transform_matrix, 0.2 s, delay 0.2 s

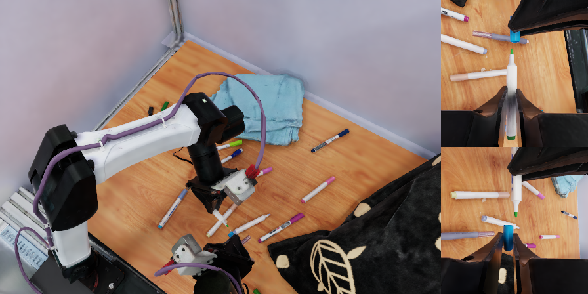R 228 30 123, 63 57 -53, 73 -18 66, 11. L 265 101 129, -42 -61 -67, -91 24 34, 12. Camera 148 2 772, 36 24 -90, 54 -84 -1
right matrix: -0.282 0.725 0.628 0.228 0.803 -0.180 0.568 0.030 0.525 0.665 -0.532 0.123; gripper: 0.011
left matrix: 0.049 -0.906 -0.420 0.265 -0.750 0.244 -0.614 0.101 0.659 0.345 -0.668 0.129; gripper: 0.012

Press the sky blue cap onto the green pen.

right matrix: -0.281 0.727 0.626 0.227 0.806 -0.175 0.565 0.029 0.520 0.664 -0.537 0.122; gripper: 0.000
left matrix: 0.056 -0.907 -0.417 0.263 -0.750 0.237 -0.617 0.099 0.659 0.347 -0.668 0.126; gripper: 0.000
